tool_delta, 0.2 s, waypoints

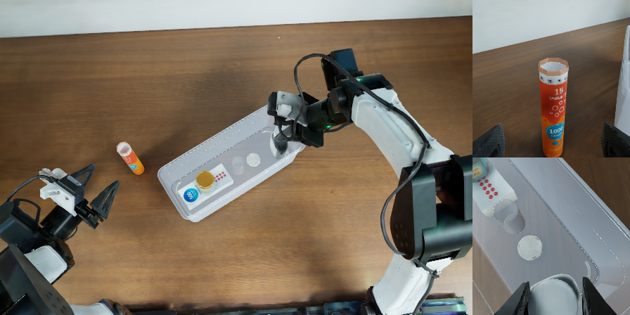R 96 779 359, -64 77 4, 6 -1 100, 31. L -279 772 251, 55 13 83, 83 0 -55, 63. Camera 893, 0 93 36, 100 0 0

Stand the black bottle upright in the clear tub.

R499497502501501501525 L500500500500500500501
